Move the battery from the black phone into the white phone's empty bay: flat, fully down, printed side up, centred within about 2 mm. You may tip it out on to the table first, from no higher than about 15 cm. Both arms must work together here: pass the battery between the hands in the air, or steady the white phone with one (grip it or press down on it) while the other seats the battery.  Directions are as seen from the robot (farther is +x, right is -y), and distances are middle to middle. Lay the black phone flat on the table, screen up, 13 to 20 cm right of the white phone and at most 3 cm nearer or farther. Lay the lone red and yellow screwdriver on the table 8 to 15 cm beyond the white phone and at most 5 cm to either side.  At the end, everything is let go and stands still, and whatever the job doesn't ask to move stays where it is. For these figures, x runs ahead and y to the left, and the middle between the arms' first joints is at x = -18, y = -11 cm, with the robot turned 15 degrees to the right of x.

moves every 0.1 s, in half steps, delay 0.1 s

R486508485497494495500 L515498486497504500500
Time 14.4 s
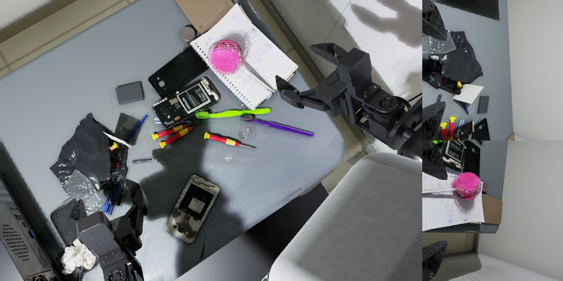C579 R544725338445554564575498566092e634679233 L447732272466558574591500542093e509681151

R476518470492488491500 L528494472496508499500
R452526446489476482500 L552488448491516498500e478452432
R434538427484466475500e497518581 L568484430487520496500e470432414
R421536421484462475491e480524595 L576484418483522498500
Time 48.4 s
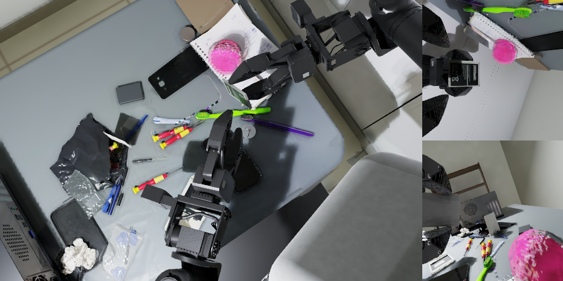C579 R513722318410516460527593475053e611673301 L516718305529518594473407526074e496687161

hold
hold
hold
L505500510500500500493
L508502518500500500493
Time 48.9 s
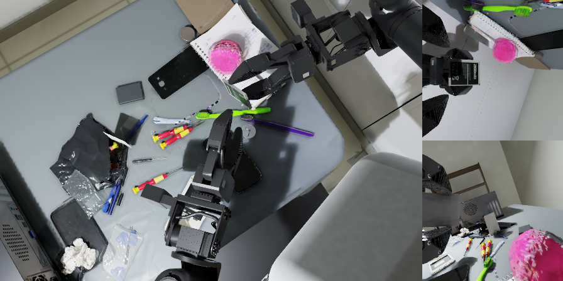C579 R513722318410516460527593475053e611673301 L516718305529517594473407525074e496687161

L513504528500500500492
L513504528
L511502526500498500500e484508524
L508504521e477504517
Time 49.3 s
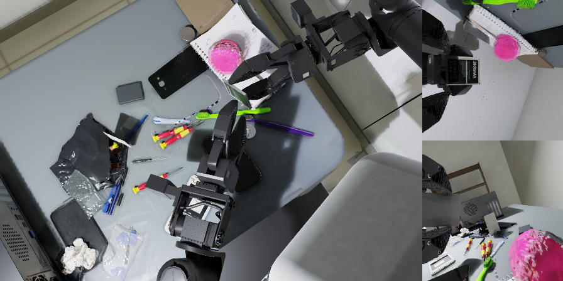C579 R513722318410516460527593475053e611673301 L518717311529517594473407525066e497689166

L512504513
L508506512
L504506514
L505504515
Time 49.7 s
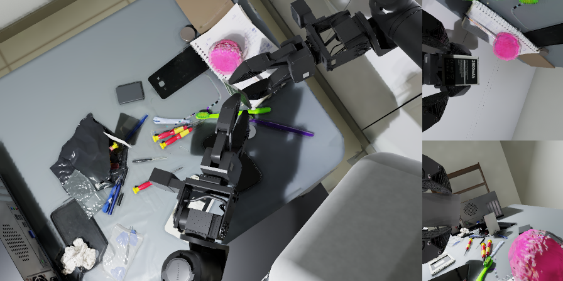C579 R513722318410516460527593475053e611673301 L519718313529517594473407525065e494689168

L505504512e482502514
L505506510e477502511
L504504504
L503504500
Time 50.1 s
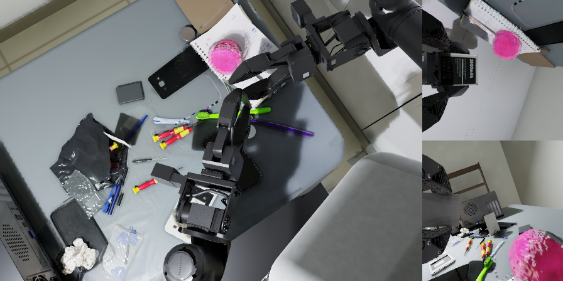C579 R513722318410516460527593475053e611673301 L520718316528517594473407525065e492690171

L499504499500500500470
L499504499501500501470
L500504500500500500476
L499500501500500500482
